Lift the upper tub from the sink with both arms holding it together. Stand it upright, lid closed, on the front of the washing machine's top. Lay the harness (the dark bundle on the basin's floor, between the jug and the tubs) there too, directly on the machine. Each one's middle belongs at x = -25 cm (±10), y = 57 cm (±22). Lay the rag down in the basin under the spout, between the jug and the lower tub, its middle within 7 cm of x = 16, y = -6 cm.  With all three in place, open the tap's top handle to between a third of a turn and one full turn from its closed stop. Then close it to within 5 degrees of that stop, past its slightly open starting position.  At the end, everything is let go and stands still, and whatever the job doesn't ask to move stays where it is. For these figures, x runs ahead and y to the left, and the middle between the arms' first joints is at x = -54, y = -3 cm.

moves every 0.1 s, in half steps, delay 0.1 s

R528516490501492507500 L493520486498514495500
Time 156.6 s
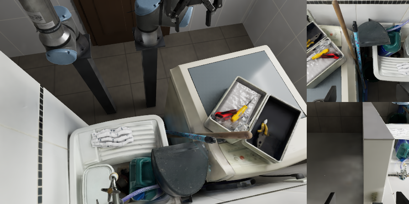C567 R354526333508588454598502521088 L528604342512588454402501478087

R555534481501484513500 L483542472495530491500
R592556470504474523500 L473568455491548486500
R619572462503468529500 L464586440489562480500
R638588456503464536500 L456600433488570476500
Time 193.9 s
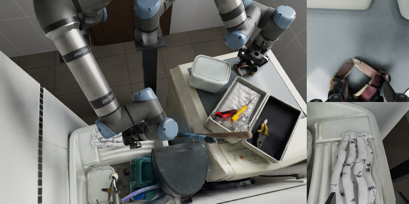C567 R466718298440579516486470594087 L618706385500600500417500555063

hold
hold
hold
hold
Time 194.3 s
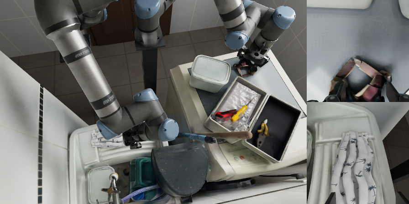C567 R466718298440578516486470594087 L619706385500600500417500555063

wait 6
R504526495499502502500 L500474500
R506554491499504502500 L501450503
R507572492499506504500 L499412508
R507580492499506502500 L499380513
R505576498 L499352519
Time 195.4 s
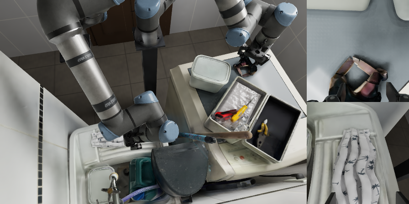C567 R466724297440578517488470595087 L618700386500600500417500555063

R504568501 L497334523
R501552503500502500460 L499368519
R501538503500500500460 L498406514
R499524502500500500460 L499444508
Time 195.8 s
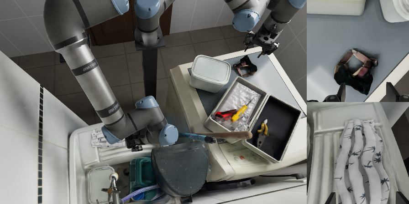C567 R467731297440578517489470595087 L618683388500600500417500555063

R499516502 L500472504
R499510502500500500460 L502486501
R499508504501500503460 L502492501
R499508504501500503460 L501496498
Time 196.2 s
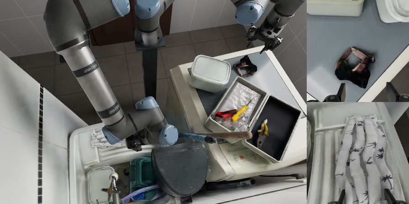C567 R467732297440578517489471595058 L617679389500600500417500555063

R498508506501500503460
R499508504502500501460
R499508504
R499508504
R497508503
R499508504
R498508506
R496508505
R497502503
R497496501
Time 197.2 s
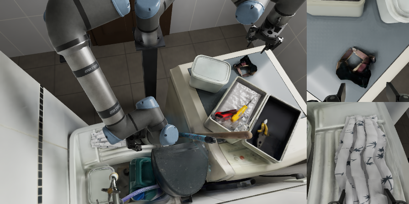C567 R467732297440578516489471595057 L618679388500600500417500555063

R499484497
R499472493
R494472483505482493490
R487476473508462486460
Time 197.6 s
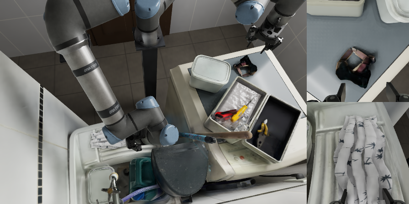C567 R467729296440578516488471595049 L618679388500600500417500555063

R481480467511442478460
R479484461512430475460
R474490462514424471470
R473490461516420472485
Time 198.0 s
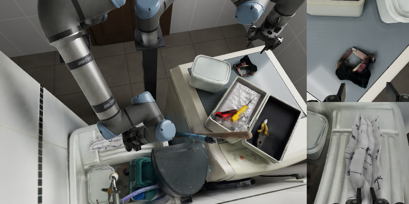C567 R466727292445583506463469588014 L618679388500600500417500555063

R474490457515418469486
R477488456515418469487
R479488457515418469487
R479488457515418469490
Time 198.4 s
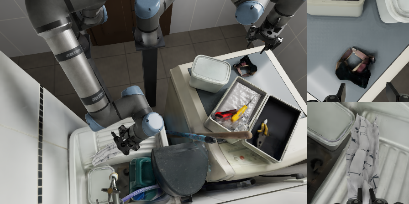C567 R463726287457590495432471567013 L617679388500600500417500555063

R478490459515418469490
R478490459515418469490
R478490459516418470490
R478490459516416470490
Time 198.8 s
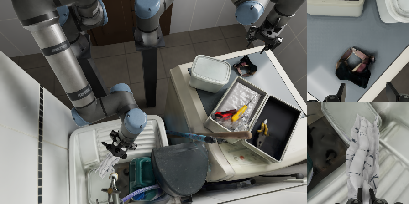C567 R460724282472595488410478538013 L617679388500600500417500555063

R478490459516416470490
R478490459517416468490
R480490459517418468490
R480490459517418468490
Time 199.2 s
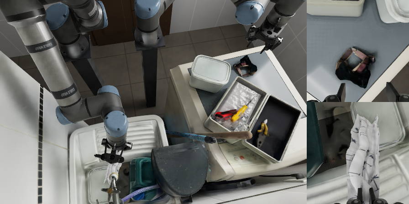C567 R458723277489599489401489503013 L617679388500600500417500555063

R484492470512438477490
R489496478509458484490
R493496486504476491490
R497498492502488494490
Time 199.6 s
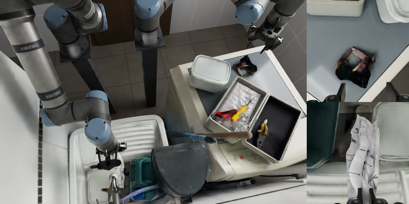C567 R456723274500600493402499478013 L617679388500600500417500555063

R498498495
R499500497
R499500497
hold
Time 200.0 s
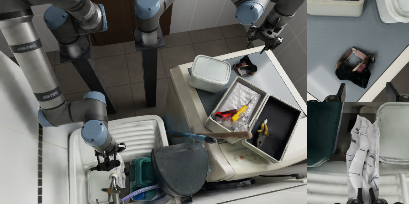C567 R456722273502600493403500476013 L617679388500600500417500555063

hold
hold
hold
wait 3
R507528477499498497490
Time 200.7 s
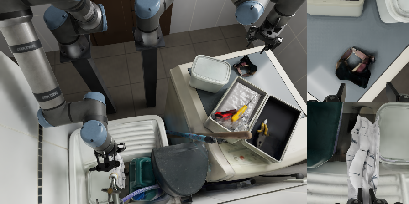C567 R456722273502600493403500476013 L618679388500600500417500555063

R512556453498494495490
R518590429497490492490
R519616415497486490490
R514626428499486491490
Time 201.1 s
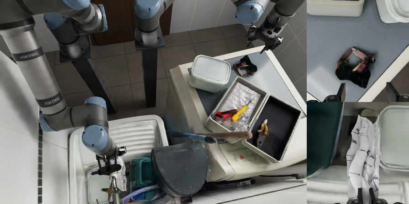C567 R457730267504600492404502474012 L618679388500600500417500555063

R508630447499488493490
R500618472500490496490
R496606490501492498490
R492594503
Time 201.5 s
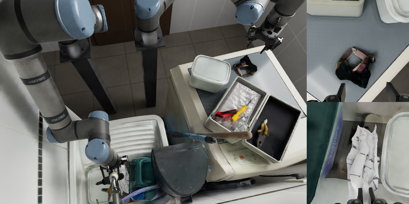C567 R458744261507599492405504469012 L618679388500600500417500555063

R492582510
R494560510
R494542509
R495526507503500499540
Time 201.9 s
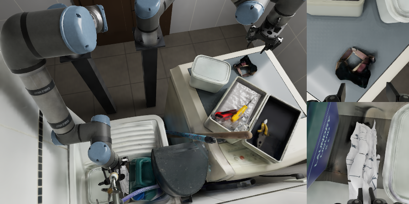C567 R457753261507599492405504468011 L618679388500600500417500555063

R498516506502500501540
R499510504502500501540
R499508504502500501540
R499506504502500501539
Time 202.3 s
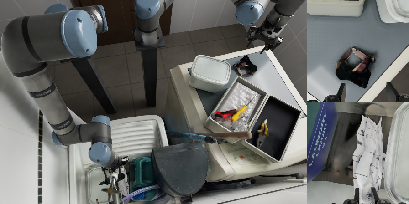C567 R457754262507599493405504468035 L618679388500600500417500555063

R499504502502500501525
R499502502500500500511
R500500500500500500509
hold
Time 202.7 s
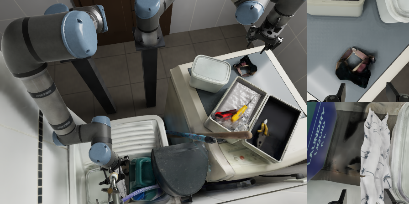C567 R457755262507600493405504468060 L618679388500600500417500555063

hold
hold
hold
hold
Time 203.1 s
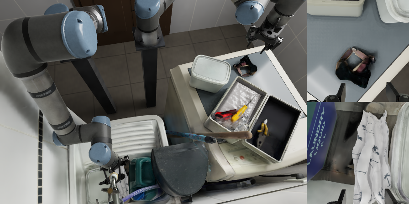C567 R457755262507600493405504468060 L618679388500600500417500555063

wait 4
R500476506497490501500
R498450510496482500500
R497416518492470503500
R496390526490460504500
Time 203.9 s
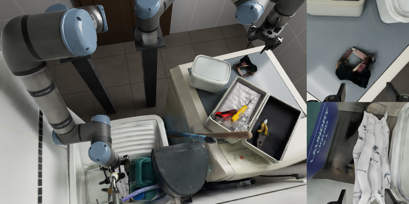C567 R457751263507599492407504464060 L618679388500600500417500555063

R493364538487448506500
R492348546484440507500
R488334551484434509500
R487328553484430509500
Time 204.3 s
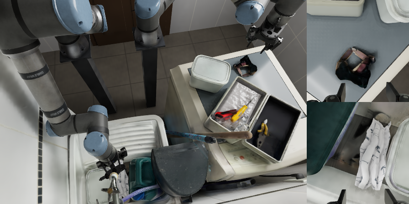C567 R456735267507599488417499444060 L618679388500600500417500555063

R490322546486426509500
R493318538487424510500
R497316523489424511500
R501314509492424510500
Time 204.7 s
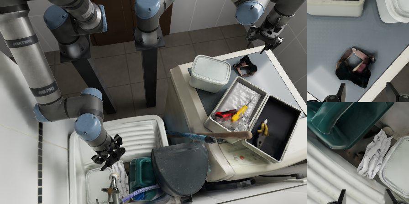C567 R455713272507598484438492422060 L618679388500600500417500555063

R507314494496424511500
R510312480496424509500
R512312470498424510500
R515312463500422511500
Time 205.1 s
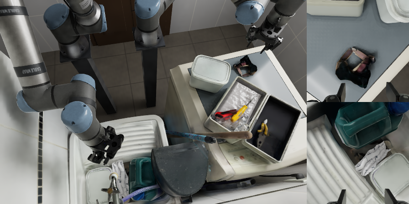C567 R456691271508599485466488407060 L618679388500600500417500555063

R517314457500422511500
R519314452500422511500
R525318443502420512500
R529322434502420512500
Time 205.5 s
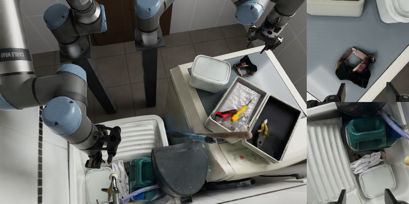C567 R458669265508599488499488401060 L618679388500600500417500555063

R537334418504418512500
R543350403504418512500
R548378392506422513500
R551400385506426513500
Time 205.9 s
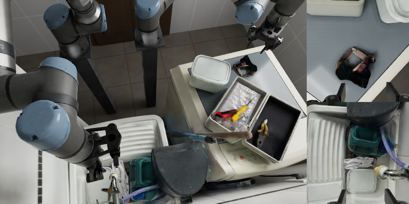C567 R462649255507599491533490406060 L618679388500600500417500555063

R551426389506434511500
R549446395504440510500
R535466424503456508500
R524482451502472505500
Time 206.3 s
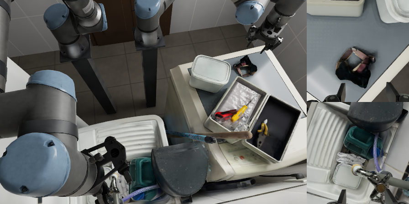C567 R468641242504600495557494418060 L618679388500600500417500555063

R513492473501484503500
R507496488502492501500
R503500493
hold
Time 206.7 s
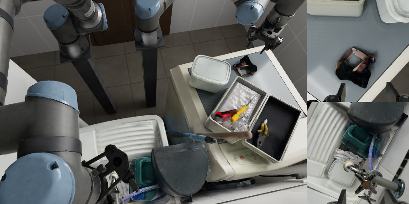C567 R470639239503600496562495422060 L618679388500600500417500555063

hold
hold
hold
hold
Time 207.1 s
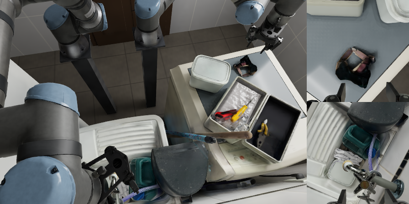C567 R470640238503600496563495422060 L618679388500600500417500555063

hold
R498528499
R498556499
R498568499
R499572497
R501558498
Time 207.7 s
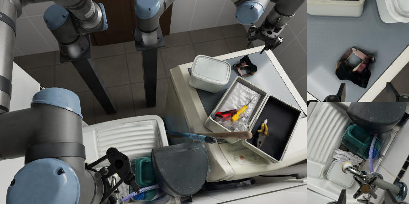C567 R470645238503600496563495422060 L618679388500600500417500555063

R501546498
R500532500500498500460
R500520500500498500460
R500512500500498500460
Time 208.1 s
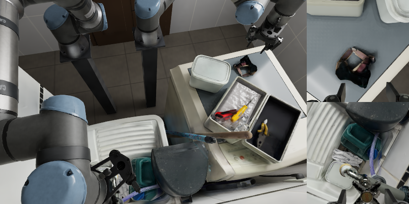C567 R470651238503600496563495422060 L618679388500600500417500555063

R500506500
R500504500499500502460
R497504501499500502464
R497504501499500502464
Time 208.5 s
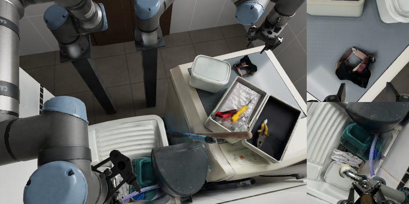C567 R470651238503600496563494423036 L618679388500600500417500555063

R496504500499500502464
R496504500
R496502500
R496502500
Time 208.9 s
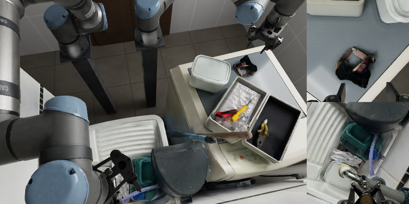C567 R471651238503600495563494423035 L618679388500600500417500555063

R496502500
R496502500
R496502500
R496502500
R496502500499454504490
R496502500498408506490
R496502500497364507490
R495502502496336509490
R495502502496320509490
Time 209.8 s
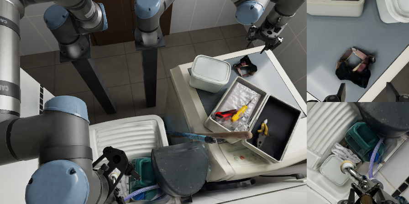C567 R471651238503600495588495454035 L618679388500600500417500555063

R495502502494312510490
R495502502494306510490
R495502502494300510490
R495502502494294510490
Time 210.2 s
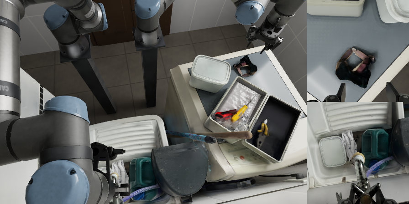C567 R471651238504600495597498523034 L618679388500600500417500555063

R495502502494288510490
R495502502494310510490
R495502502496330509490
R495502502497370507490
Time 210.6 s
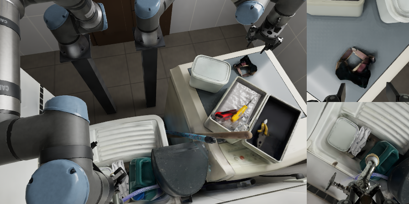C567 R471651238504600495559502581034 L618679388500600500417500555063

R495502502498412506490
R495502502501478503490
R495502502502532501490
R495502502503590497490
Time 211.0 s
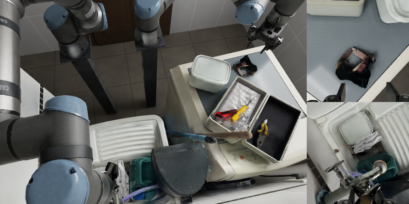C567 R471651238504600495532503595034 L618679388500600500417500555063

R495502502506632496490
R495502502507662494490
R495502502507678494490
R495502502507686492490
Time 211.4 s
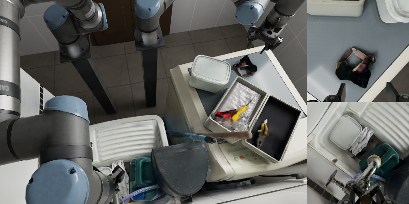C567 R471651238504600495576500564034 L618679388500600500417500555063

R495502502507694492490
R495502502507700492490
R495502502507706492490
R495502502507710492490
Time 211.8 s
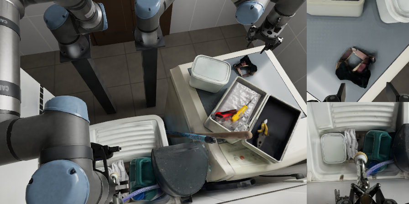C567 R471651238503600495600496499034 L618679388500600500417500555063

R495502502508716490490
R495502502507700492490
R495502502507684492490
R495502502507652494490
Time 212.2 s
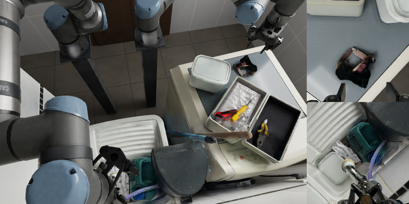C567 R471651238503600495575494434034 L618679388500600500417500555063

R495502502504620495490
R495502502503580497490
R495502502503546499490
R495502502502524501490
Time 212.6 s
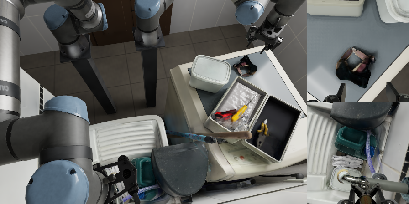C567 R471651238503600495536494407034 L618679388500600500417500555063

R495502502502512501490
R493502501502506501490
R494502500
R494502500
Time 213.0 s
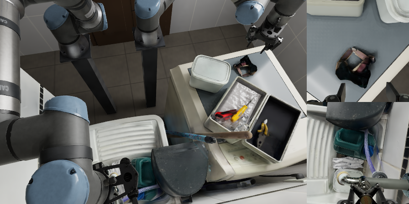C567 R471651238503600495533495406036 L618679388500600500417500555063

R494502500
R494502500
R494502500
R494502500
R494502500
R494502500
R494502500500502500527
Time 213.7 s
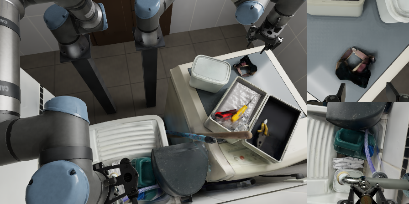C567 R471651238503600496533495406036 L618679388500600500417500555063

R494500500500502500527
R493494501500502500527
R493486501499502502527
R495464502499502502523
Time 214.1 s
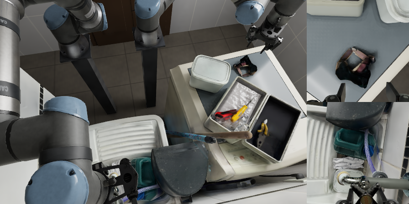C567 R470651238503600496532495405053 L618679388500600500417500555063

R497442503499500502508
R497422503
R499412504
R499428504
